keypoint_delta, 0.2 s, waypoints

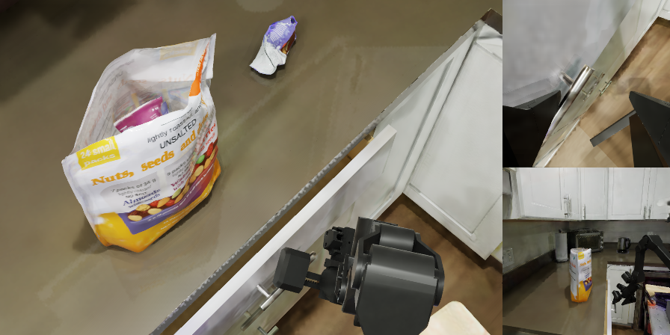R 104 1119 370, -31 85 42, 91 40 -13, 86. Camera 988, 0 89 45, 100 0 0

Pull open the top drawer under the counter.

R511493504502517470503494511
